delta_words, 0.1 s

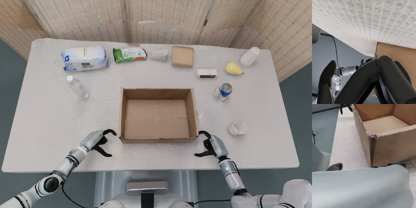R 246 921 118, -88 47 10, 19 15 97, 95, tips -4 81 137, -10 160 141, -18 80 87, -32 84 75, -49 86 65. L -168 916 114, 90 39 -17, 9 22 97, 95, tips 25 72 138, 40 154 144, 31 82 79, 47 86 69, 60 82 57. Camera 969, 4 94 33, 100 -4 0

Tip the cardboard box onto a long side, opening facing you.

R right 5 up 9 away 7 tipnear 4 tipleft 3 open 6t500501500i500499500 L left 2 up 1 away 22 tipaway 1 tipright 1 open 6t500501500i500500500
